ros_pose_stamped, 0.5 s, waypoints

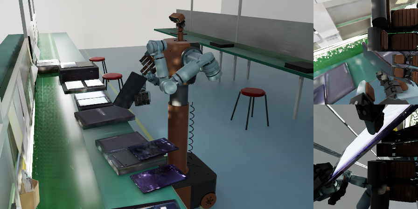R 347 22 213, 47 42 78, 10 -90 42, 6, tips -72 -81 100, -70 -102 106, -42 -97 93, -14 -82 62, 5 -92 52. L 286 76 380, 72 24 -65, 16 -97 -19, 57, tips -75 73 109, -83 140 115, -60 153 113, -12 83 62, 8 91 52. Base. Camera 982 1874 858, -37 -86 -34, -92 39 0
right_pose: {position: {x: 0.3473, y: 0.0219, z: 0.2135}, orientation: {x: 0.246, y: 0.222, z: 0.943, w: 0.003}}
right_gripper: {position: 0.0065}
right_thumb: {thumb_x: -0.0724, thumb_y: -0.0814, thumb_z: 0.1000}
right_index: {index_x: -0.0702, index_y: -0.1024, index_z: 0.1061}
right_middle: {middle_x: -0.0425, middle_y: -0.0974, middle_z: 0.0926}
right_ring: {ring_x: -0.0142, ring_y: -0.0818, ring_z: 0.0619}
right_little: {little_x: 0.0054, little_y: -0.0916, little_z: 0.0519}
left_pose: {position: {x: 0.2859, y: 0.0763, z: 0.3801}, orientation: {x: -0.909, y: -0.035, z: -0.399, w: 0.118}}
left_gripper: {position: 0.0572}
left_thumb: {thumb_x: -0.0749, thumb_y: 0.0734, thumb_z: 0.1087}
left_index: {index_x: -0.0826, index_y: 0.1402, index_z: 0.1150}
left_middle: {middle_x: -0.0599, middle_y: 0.1530, middle_z: 0.1134}
left_ring: {ring_x: -0.0122, ring_y: 0.0830, ring_z: 0.0622}
left_little: {little_x: 0.0083, little_y: 0.0915, little_z: 0.0523}
base: {forward: 0.0000, left: 0.0000, turn_left: 0.000}

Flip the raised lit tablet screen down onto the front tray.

right_pose: {position: {x: 0.3471, y: 0.0224, z: 0.2136}, orientation: {x: 0.246, y: 0.222, z: 0.943, w: 0.003}}
right_gripper: {position: 0.0000}
right_thumb: {thumb_x: -0.0721, thumb_y: -0.0814, thumb_z: 0.0999}
right_index: {index_x: -0.0703, index_y: -0.1025, index_z: 0.1062}
right_middle: {middle_x: -0.0424, middle_y: -0.0972, middle_z: 0.0924}
right_ring: {ring_x: -0.0142, ring_y: -0.0816, ring_z: 0.0616}
right_little: {little_x: 0.0055, little_y: -0.0919, little_z: 0.0528}
left_pose: {position: {x: 0.3296, y: 0.0328, z: 0.3418}, orientation: {x: -0.909, y: -0.036, z: -0.398, w: 0.118}}
left_gripper: {position: 0.0584}
left_thumb: {thumb_x: -0.0752, thumb_y: 0.0737, thumb_z: 0.1086}
left_index: {index_x: -0.0822, index_y: 0.1391, index_z: 0.1149}
left_middle: {middle_x: -0.0595, middle_y: 0.1523, middle_z: 0.1134}
left_ring: {ring_x: -0.0122, ring_y: 0.0831, ring_z: 0.0623}
left_little: {little_x: 0.0083, little_y: 0.0917, little_z: 0.0528}
